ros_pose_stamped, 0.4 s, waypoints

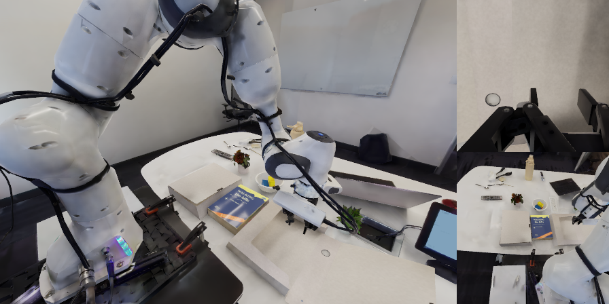R 468 -306 128, 3 3 -100, -3 100 3, 49. Camera -16 -464 644, 63 64 -44, 70 -71 -2
pose: {position: {x: 0.4676, y: -0.3058, z: 0.1284}, orientation: {x: -0.012, y: 1.000, z: 0.017, w: 0.014}}
gripper: {position: 0.0486}

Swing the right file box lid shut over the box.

pose: {position: {x: 0.4638, y: -0.3957, z: 0.1323}, orientation: {x: -0.012, y: 0.999, z: 0.004, w: 0.042}}
gripper: {position: 0.0555}
